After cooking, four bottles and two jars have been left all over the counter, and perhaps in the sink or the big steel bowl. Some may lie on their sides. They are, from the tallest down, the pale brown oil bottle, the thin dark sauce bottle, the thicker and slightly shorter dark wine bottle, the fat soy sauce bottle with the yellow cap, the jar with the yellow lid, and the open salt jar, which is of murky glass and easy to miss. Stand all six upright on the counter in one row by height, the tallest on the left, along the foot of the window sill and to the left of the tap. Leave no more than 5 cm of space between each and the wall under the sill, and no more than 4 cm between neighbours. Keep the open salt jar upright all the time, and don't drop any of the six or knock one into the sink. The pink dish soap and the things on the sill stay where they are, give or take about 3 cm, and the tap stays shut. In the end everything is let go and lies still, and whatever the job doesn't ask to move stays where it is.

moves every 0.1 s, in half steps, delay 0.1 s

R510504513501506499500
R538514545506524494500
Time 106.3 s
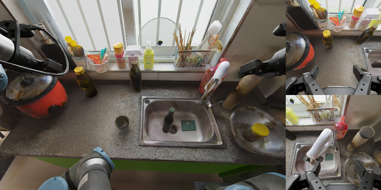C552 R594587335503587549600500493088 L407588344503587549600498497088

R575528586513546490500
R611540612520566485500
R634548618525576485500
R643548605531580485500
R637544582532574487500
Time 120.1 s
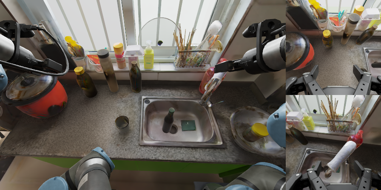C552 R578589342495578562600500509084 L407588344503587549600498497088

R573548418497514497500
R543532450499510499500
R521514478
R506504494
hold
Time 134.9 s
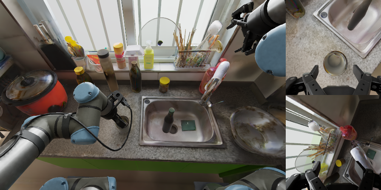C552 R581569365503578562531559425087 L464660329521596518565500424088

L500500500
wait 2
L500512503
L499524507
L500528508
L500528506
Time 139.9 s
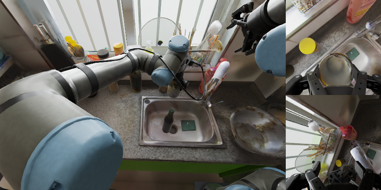C552 R581569365503578562531559425087 L544646377519596519572500430077

L586622616501534499490
L564604586501526499490
L539570554500516500490
L517534522499508499490
L506510506
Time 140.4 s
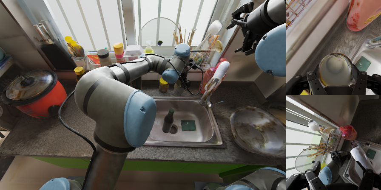C552 R581569365503578562531559425087 L560668398523596516555500416077

hold
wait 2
L495508509
L489514517
L485518524
L489514520
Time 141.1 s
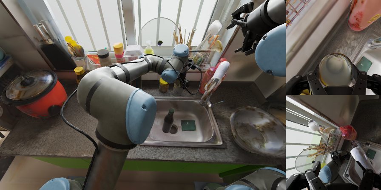C552 R581569365503578562531559425087 L559670400524596515554500416077

L492514514
L492514511
L495514509
L497512503
L501508499500500500514
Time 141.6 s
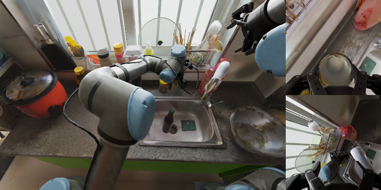C552 R581569365503578562531559425087 L557673403524596515554500416077

L501504499500500500511
L500504500500500500511
L499504499499500501506
L497490497
L494478494
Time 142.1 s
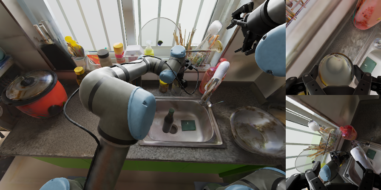C552 R581569365503578562531559425087 L557674403524596515554500416088

L489454492
L484436490501496499500
L476418485497486497500
L473410482494474497500
L470414477490468496500
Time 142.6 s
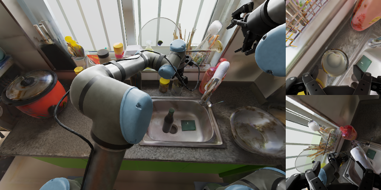C552 R581569365503578562531559425087 L554663401523596514558498419088

L470424477490468496500
L473444479493472496500
L478460482494476497500
L488482489496486499500
L494490497
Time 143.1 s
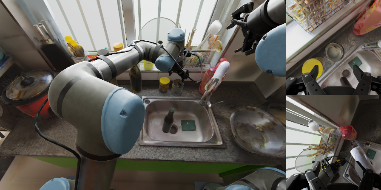C552 R581569365503578562531559425087 L549650396522597513574492434088

L499496501
hold
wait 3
L497504477496498501500
L490514418485488510500
L479524341471476522500
